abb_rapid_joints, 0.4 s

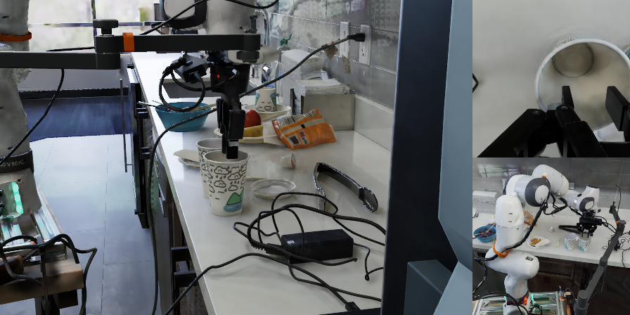R joints -22 10 -29 -117 7 125 -43, 367 -440 124, -1 1 -100, 21 98 1, 37. Camera -111 -1482 424, 41 87 -26, 90 -43 -1
MoveAbsJ [-22.2,9.8,-29.0,-117.0,7.0,125.2,-43.2], vmax, fine, tool0;
g_MoveTo 36.5;

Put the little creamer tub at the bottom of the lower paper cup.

MoveAbsJ [-17.8,6.2,-27.8,-114.6,4.3,120.8,-13.0], vmax, fine, tool0;
g_MoveTo 37.0;
